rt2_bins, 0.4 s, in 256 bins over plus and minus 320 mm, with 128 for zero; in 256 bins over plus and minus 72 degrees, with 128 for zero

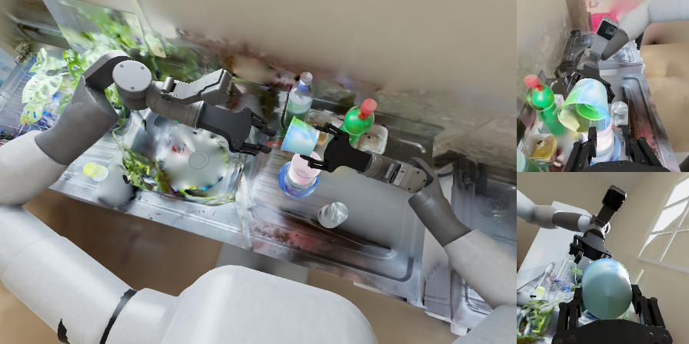R 382 -10 449, -8 93 37, 86 -12 50, 58. L 353 79 468, 2 -94 -34, -100 -2 -1, 31. Camera 141 38 923, 30 8 -95, 27 -96 0

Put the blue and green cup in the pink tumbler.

0 128 128 128 128 128 128 198 128 121 126 128 128 128 149
